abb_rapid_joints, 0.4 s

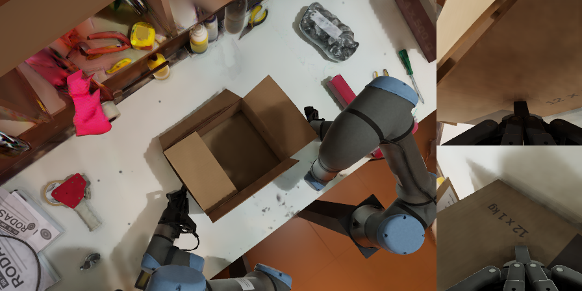R joints -80 -142 -140 61 119 98, 490 -178 99, 57 59 -57, -71 1 -70, 0. L joints -52 -128 -142 -8 30 152, 499 196 94, 49 -71 -50, -71 1 -70, 0. Camera 430 92 1373, 10 -7 -99, -59 -81 0
T_ROB_R: MoveAbsJ [-80.4,-142.5,-139.5,61.3,118.8,97.7], vmax, fine, tool0;
T_ROB_R: g_MoveTo 0.0;
T_ROB_L: MoveAbsJ [-51.5,-127.6,-141.5,-8.1,30.2,152.3], vmax, fine, tool0;
T_ROB_L: g_MoveTo 0.0;

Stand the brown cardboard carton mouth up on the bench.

T_ROB_R: MoveAbsJ [-80.7,-143.2,-139.3,61.6,119.2,97.4], vmax, fine, tool0;
T_ROB_R: g_MoveTo 0.3;
T_ROB_L: MoveAbsJ [-51.3,-128.0,-141.5,-8.3,30.1,152.8], vmax, fine, tool0;
T_ROB_L: g_MoveTo 0.2;
